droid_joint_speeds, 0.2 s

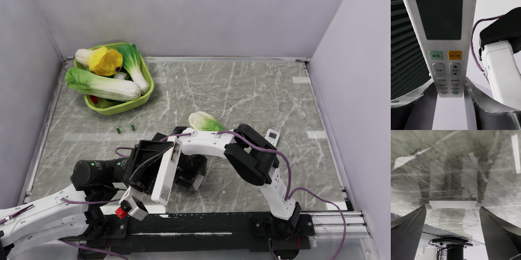R joints 59 124 86 -62 0 0, 163 -22 15, -7 -13 -99, 87 -49 0, 77. L joints -57 44 21 61 37 64, 86 46 401, -15 -86 49, -9 -49 -87, 35. Camera -186 11 961, 51 -3 -86, -2 -100 3

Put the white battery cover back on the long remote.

[0.01, 0.01, -0.01, 0.02, 0.00, 0.00, 0.10, 0.00, 0.00, 0.00, 0.00, 0.00, 0.00, 1.00]
